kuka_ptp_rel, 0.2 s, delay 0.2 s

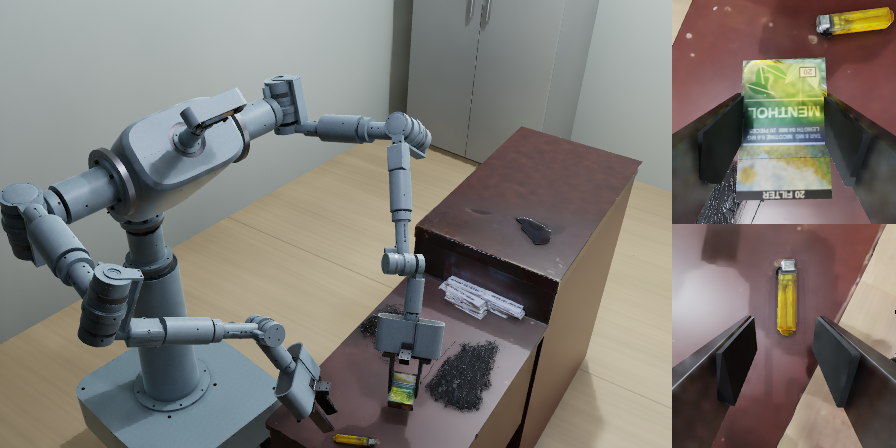R joints 39 82 -21 -76 64 45 50, 744 -61 72, 42 28 -86, 57 -82 0, 45. L joints -58 80 53 -76 -140 21 32, 817 126 73, 24 -41 -88, -89 -46 -3, 55. Base. Camera 1506 -866 1374, -56 61 -56, 74 68 0

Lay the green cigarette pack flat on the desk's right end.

R: GRIP(44.9)
L: PTP_REL {A1 0.14, A2 0.70, A3 0.28, A4 -0.46, A5 -0.55, A6 -1.21, A7 -0.33}
L: GRIP(53.5)
SET_base({forward 0.0, left 0.0, turn_left -0.04})
